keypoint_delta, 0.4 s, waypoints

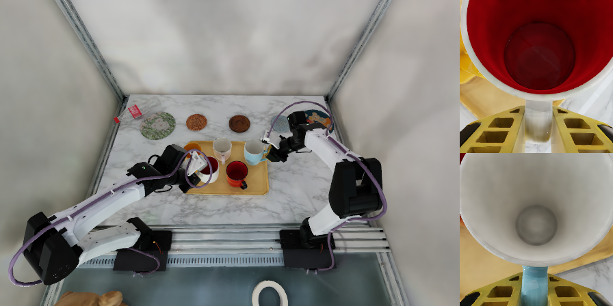R 162 746 425, -55 83 12, 31 6 95, 11. L -125 730 317, 41 84 34, 65 -2 -76, 15. Camera 852, 1 86 50, 100 -1 0

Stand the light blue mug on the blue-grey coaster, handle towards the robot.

R499468501497494523490490501 L504469504502488521521487499
